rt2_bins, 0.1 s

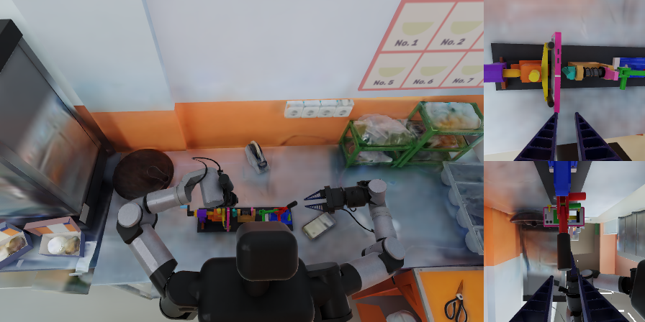R 358 -262 217, 4 94 -35, -100 3 -2, 30. L 347 84 241, 19 -16 -97, -1 -99 16, 21. Camera -100 49 1320, 53 -3 -85, -5 -100 1

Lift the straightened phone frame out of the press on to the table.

0 128 128 128 128 128 128 182 125 127 116 136 124 126 202
